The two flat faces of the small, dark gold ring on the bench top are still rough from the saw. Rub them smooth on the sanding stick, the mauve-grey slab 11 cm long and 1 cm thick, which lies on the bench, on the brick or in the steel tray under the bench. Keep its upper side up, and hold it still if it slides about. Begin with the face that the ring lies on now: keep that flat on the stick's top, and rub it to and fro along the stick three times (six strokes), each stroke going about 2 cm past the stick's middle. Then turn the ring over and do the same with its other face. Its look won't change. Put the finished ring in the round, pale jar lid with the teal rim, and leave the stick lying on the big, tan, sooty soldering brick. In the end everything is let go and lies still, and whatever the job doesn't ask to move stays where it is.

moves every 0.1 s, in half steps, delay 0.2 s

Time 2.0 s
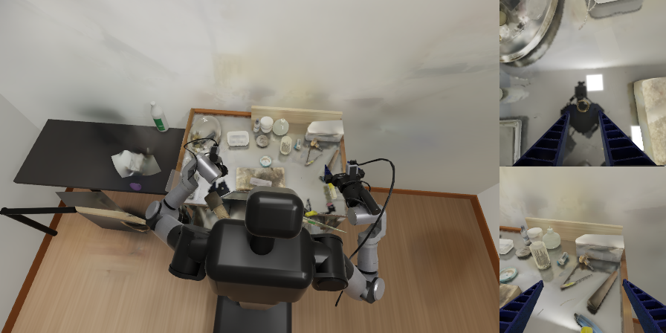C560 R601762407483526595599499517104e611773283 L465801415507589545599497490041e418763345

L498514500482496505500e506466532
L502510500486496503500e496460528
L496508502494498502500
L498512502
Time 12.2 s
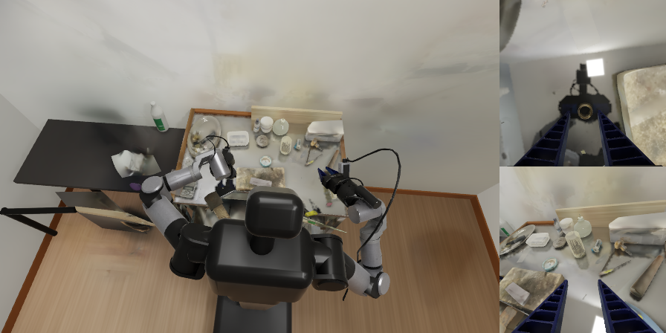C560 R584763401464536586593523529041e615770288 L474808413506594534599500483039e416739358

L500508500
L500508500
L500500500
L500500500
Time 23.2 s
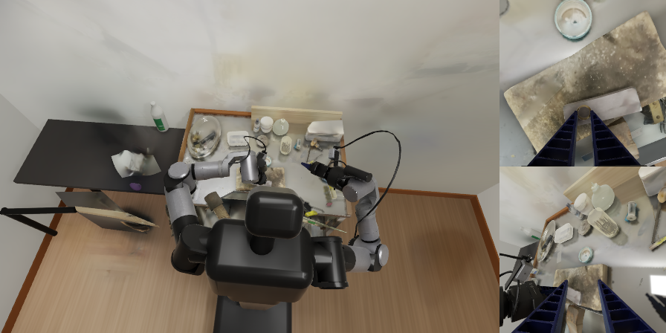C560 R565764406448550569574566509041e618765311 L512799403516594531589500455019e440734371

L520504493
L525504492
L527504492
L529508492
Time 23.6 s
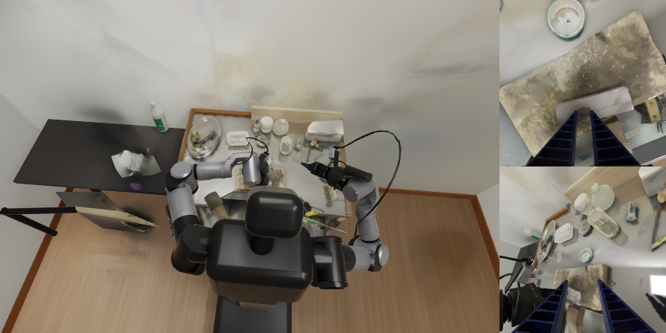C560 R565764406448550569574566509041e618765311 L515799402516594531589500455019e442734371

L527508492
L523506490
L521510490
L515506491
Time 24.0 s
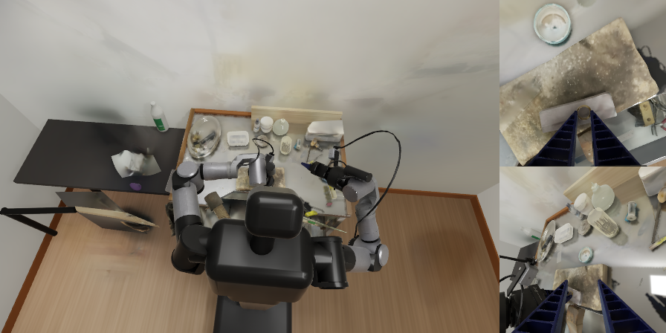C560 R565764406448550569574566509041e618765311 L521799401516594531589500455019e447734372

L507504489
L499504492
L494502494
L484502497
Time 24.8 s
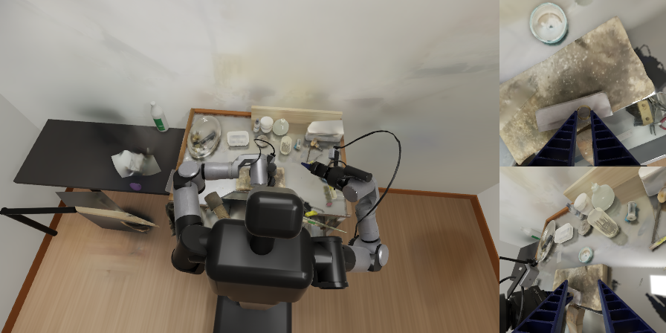C560 R565764406448550569574566509041e618765311 L521799400516594531589500455019e447734372

L466508506
L466506504
L470506500
L478508500
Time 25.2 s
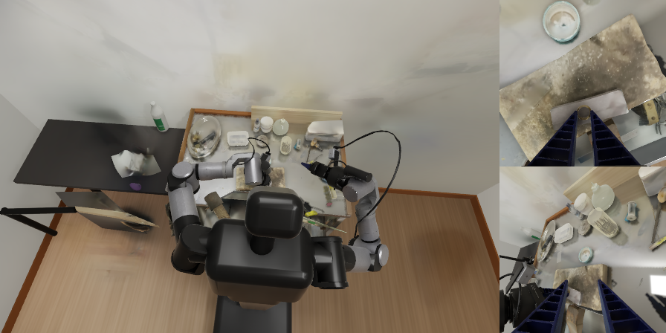C560 R565764406448550569574566509041e618765311 L517799402517593531589499454019e443734372

L484508499
L492506497
L496504494
L505504492
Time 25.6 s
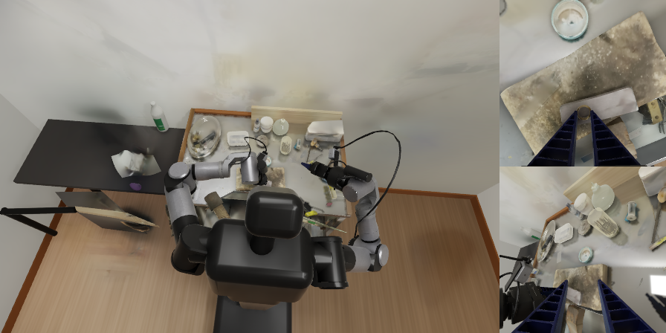C560 R565764406448550569574566509041e618765311 L513799403517593531589499454019e440734371

L515504491
L525502488
L525502488
L527504490
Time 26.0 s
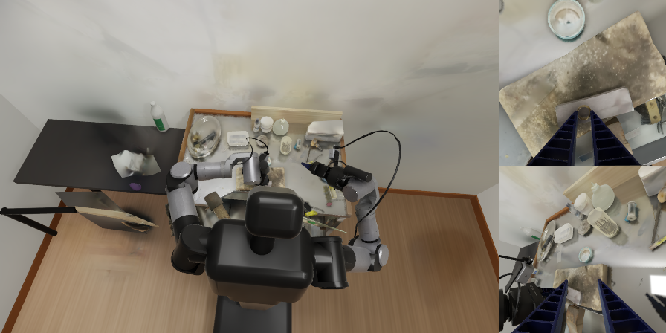C560 R565764406448550569574566509041e618765311 L515799402516594531589500455019e442734371

L527504492
L525504492
L521502492
L516506495
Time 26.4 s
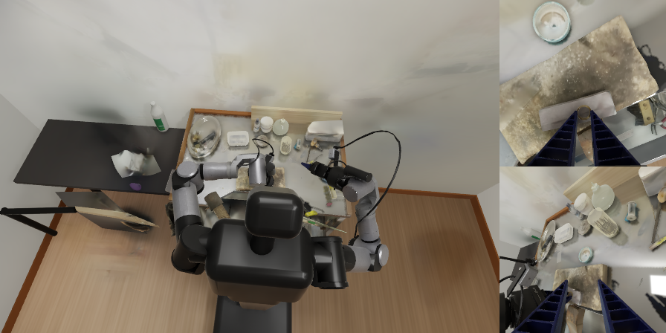C560 R565764406448550569574566509041e618765311 L520799400516594531589500455019e447734372

L510506495
L500502496
L492502497
L484502499
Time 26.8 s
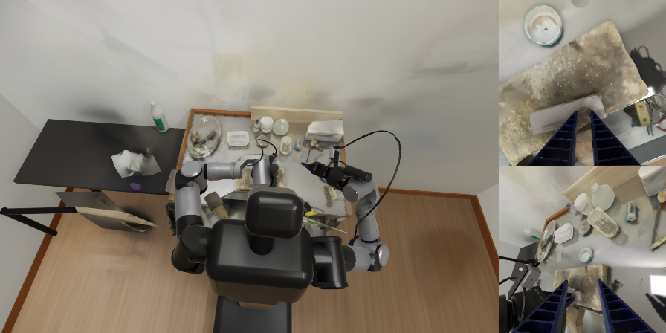C560 R565764406448550569574566509041e618765311 L524799400516594531589500455019e450735373

L478504504
L472504504
L468504504
L466504504
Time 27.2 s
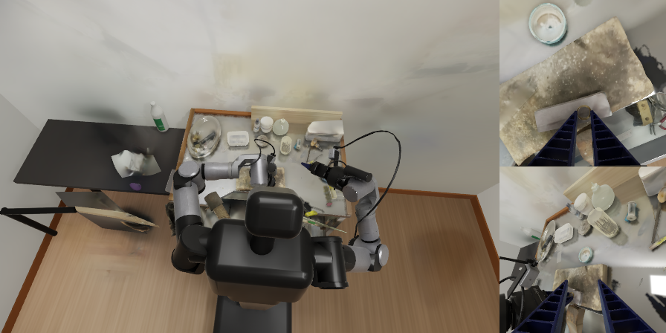C560 R565764406448550569574566509041e618765311 L522799400516594531589500454019e448734372

L466504504
L470504504
L474508504
L480508503
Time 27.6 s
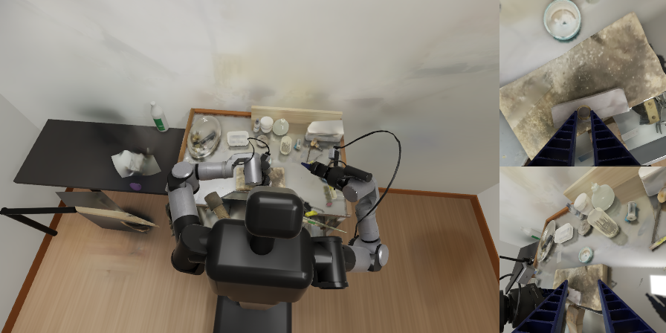C560 R565764406448550569574566509041e618765311 L516799402516594531589500454019e442734371

L482508501
L490506497
L498504494
L507504491
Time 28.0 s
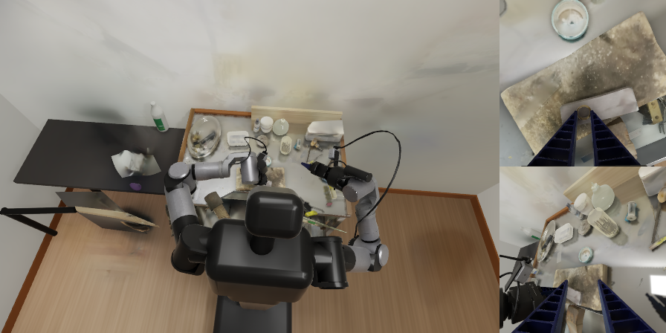C560 R565764406448550569574566509041e618765311 L513799403517593531589499454019e440734371

L515504489
L523504488
L527504490
L529504490
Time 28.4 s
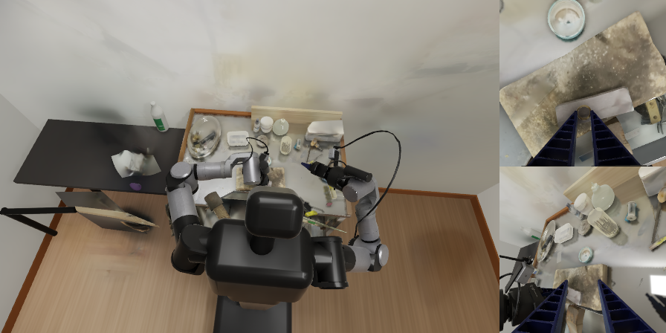C560 R565764406448550569574566509041e618765311 L515799402516594531589500455019e442734371

L527506490
L525510492
L521506492
L515510491e514508501
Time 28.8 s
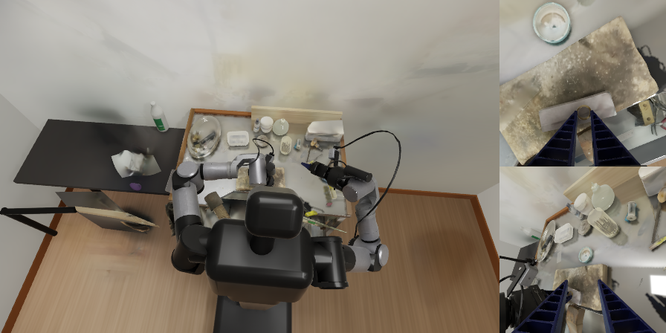C560 R565764406448550569574566509041e618765311 L521799401516594531589500455019e447734372

L514506493
L499502492
L493498492
L484498495
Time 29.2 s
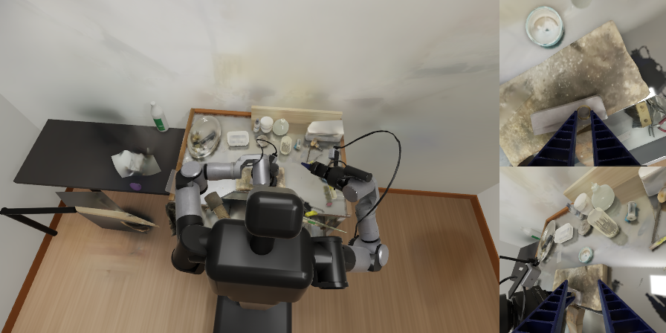C560 R565764406448550569574566509041e618765311 L524799400516594531589500455020e450735373

L478500504
L474504506
L472504506
L470504506
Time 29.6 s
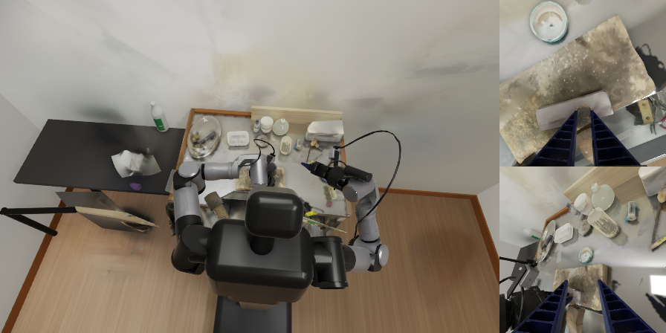C560 R565764406448550569574566509041e618765311 L521799400516594531589500455020e448735372

L474504504
L478504502
L486502499
L486502499
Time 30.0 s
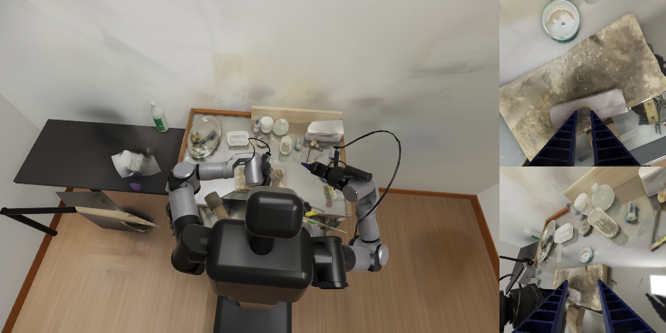C560 R565764406448550569574566509041e618765311 L516799402516594531589500455020e443735371

L484502499
L482502501
L488504501
L490502501
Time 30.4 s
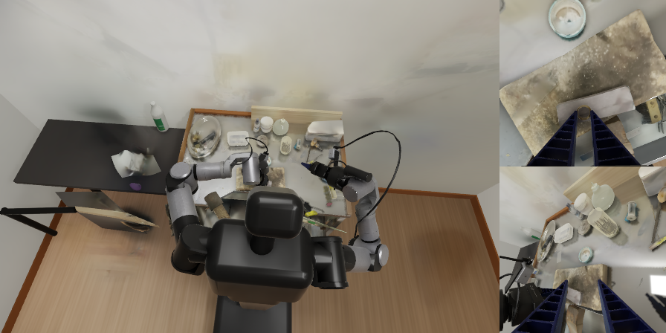C560 R565764406448550569574566509041e618765311 L514799402516594531589500455020e441734371

L490502501
L492502499
L496504498
L496504498
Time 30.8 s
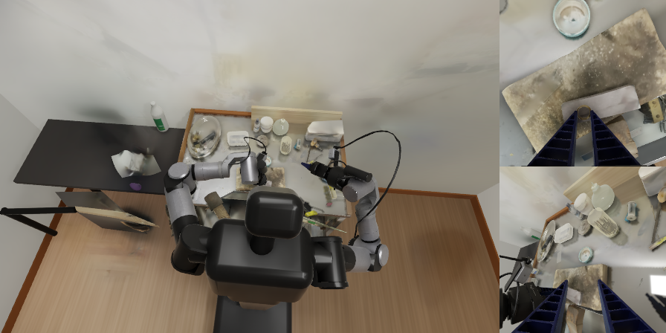C560 R565764406448550569574566509041e618765311 L512799402516594531589500455020e439734371

L498504498
L500500500
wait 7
R498500498490500507500 L500492500
R494500498483502515500 L500482500
R492498499483502517500 L502472500503502488490
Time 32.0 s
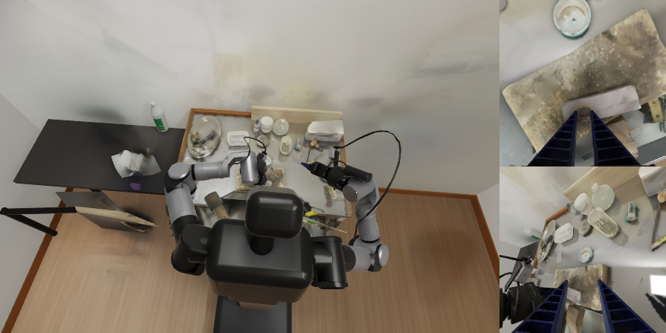C560 R565764406447550568574567508041e618765311 L512799402516594530589500455020e439734370

R488500495481500519500 L504468502504504478490
R481500493479500520500 L500470500504506470490
R479500493481500519500 L504470498503508464490
R473498490481500519500 L502470496503506464490
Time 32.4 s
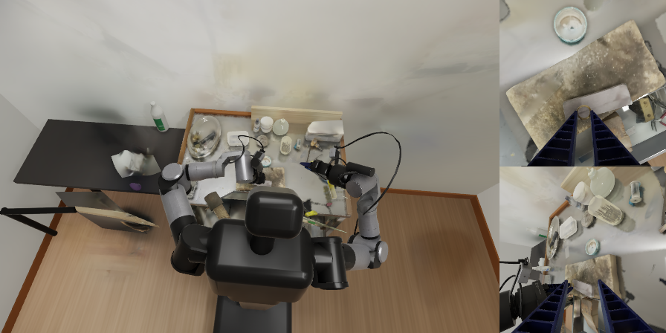C560 R563764405442551563565576499041e618764314 L512795402523592531588494453020e434733369

R469500488479500520500 L502470496505506464490
R463498489481500519500 L502470496505508464490
R461498487481500519500 L500472494503506464490
R457498485481500519500 L500470496503506464490
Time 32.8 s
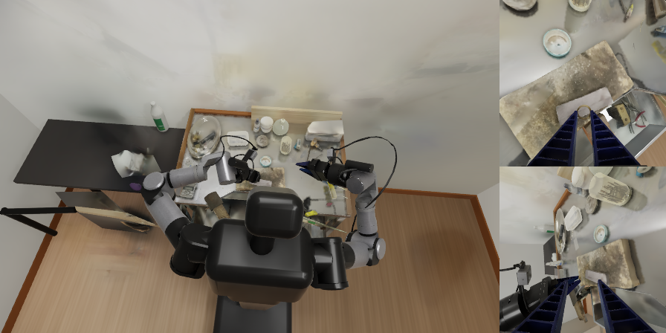C560 R557764403433551555552584485040e616765317 L514788402552579532579470447020e417736360

R455500485479500520500 L502472494503506464490e456524447
R453498485481500519500 L502470496503504464490e462528447
R453498487481500519500 L500472494503506464490
R451496490481500519500 L500472496505506464490
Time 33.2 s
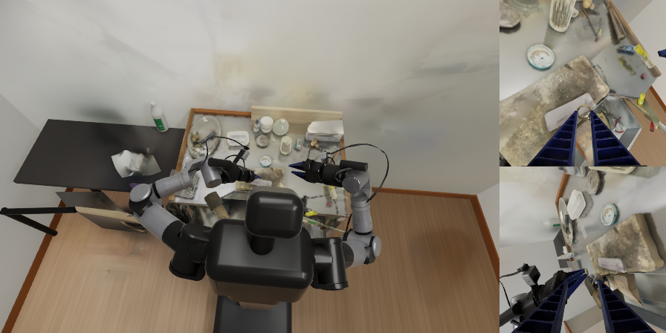C560 R548764400427548548538588471040e613767319 L515781400573561530565451441020e407740349

R453496489481500519500 L498474498503504464490
R453498491481500519500 L500472498503504464490
R451498494482500521500 L502472498503504464490
R454496495481500519500 L502474500501504464490
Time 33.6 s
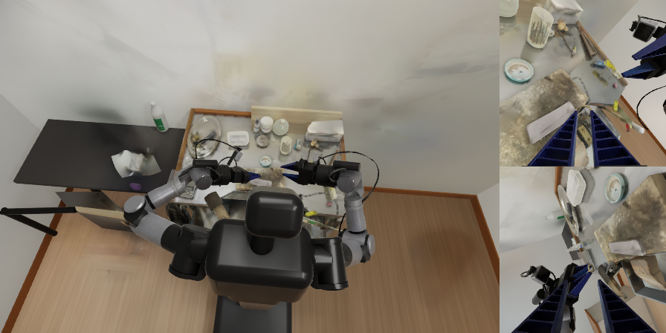C560 R538764398420543542525587458040e609770320 L516775398589537527545438436019e403747340

R462498497483500515500 L500478502502502470490
R472498498491500513500 L498482504500500478490
R476498500489500513500 L502480500500504476490
R478498500485502513500 L504478500502504474490
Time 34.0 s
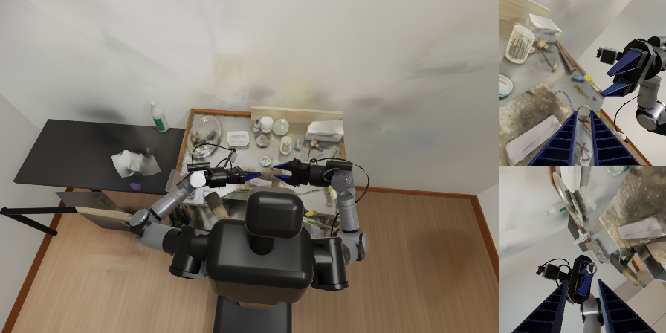C560 R530764397415538537514584447040e604773321 L517770397596515524527431433019e407761332

R482498499489502513500 L500484504502502478490
R490498499495500508500 L498490504501500488490
R492500501491500509500 L500490504501502484490
R488498501487500513500 L502484502504504474490
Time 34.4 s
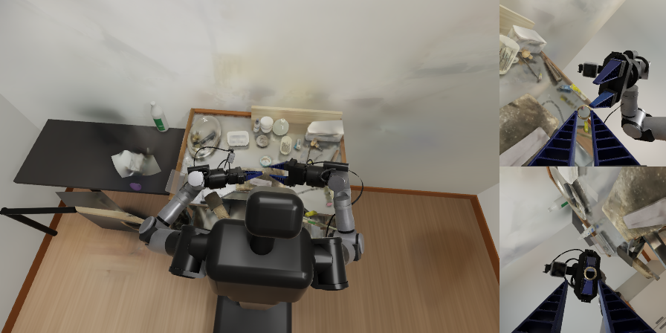C560 R526764397412533535506580440040e601775321 L518767397598499521514429431019e413770329

R488498501489500513500 L500490504500502478490
R488498501487500515500 L498490504501502480490
R488500501483500517500 L500486502502504476490
R494500502489502511500 L500494504501502486490
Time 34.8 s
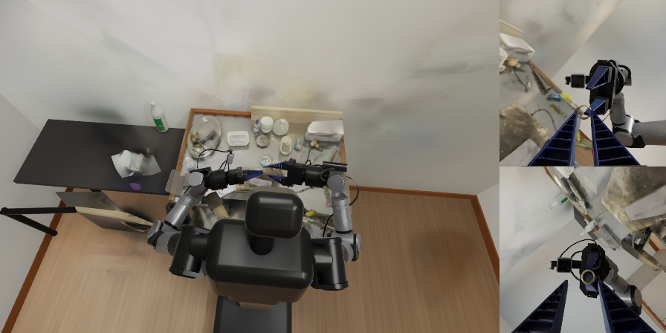C560 R523763397410528532500575434040e599777321 L519764397597483518501429430019e420776327

L498498506
L496496504
L498498502
L498496502
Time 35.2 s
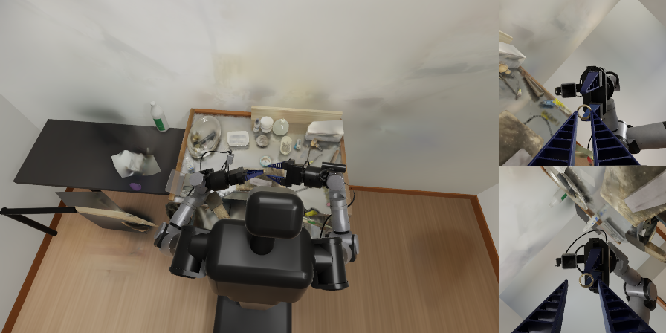C560 R522763397408524531495570429040e598778321 L519763397595475517494430429019e425779327

hold
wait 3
R496502496
R491502493
R488502495500498500493
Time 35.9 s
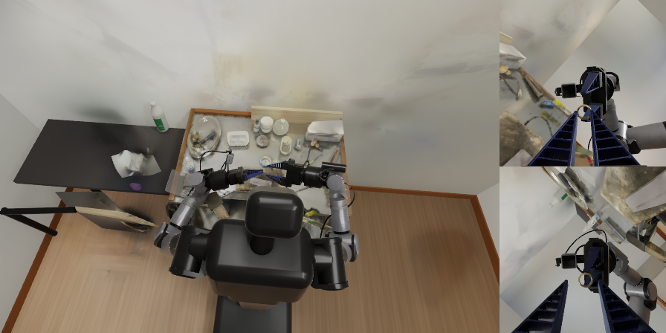C560 R522763397408524531494571429040e598778321 L519763397595475517494430429019e425779327

R486502499500498500493
R490502501
R496500500
R498500500
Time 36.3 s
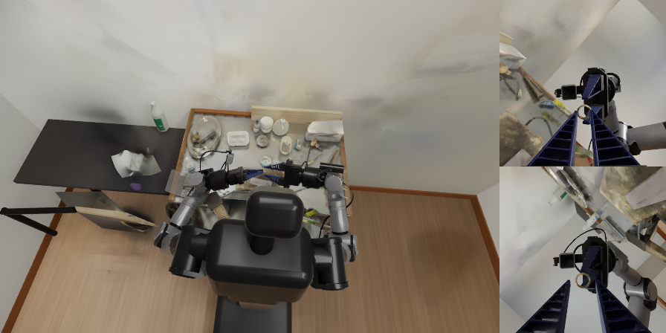C560 R520763396408524531495571429034e597778321 L519763397595475517494430429019e425779327

R498500500500500498494
R498500500500500498494
hold
hold
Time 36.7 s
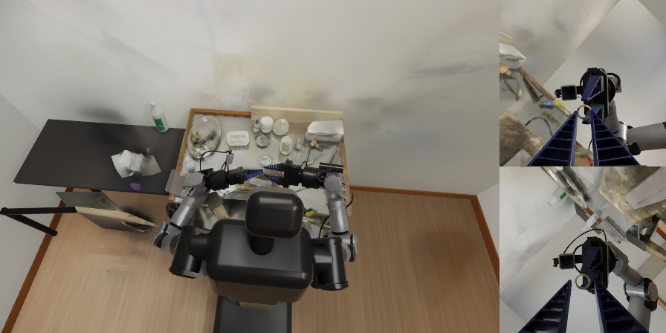C560 R520764396408524531495570429030e597778321 L519763397595475517494430429019e425779327

hold
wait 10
R500500500500500500479
R500500500500500500479
R500500500500500500489
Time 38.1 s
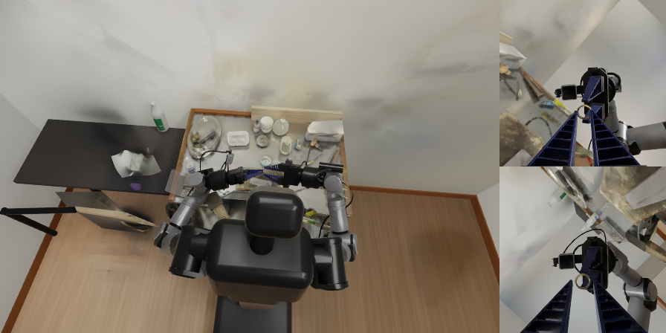C560 R520763396408525531495570429024e597778321 L519763397595475517494430429019e425779327

R500500500500500500489
R500500500500500500489
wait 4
L500500500500500500522
L500500500500500500522
L500500500500500500515
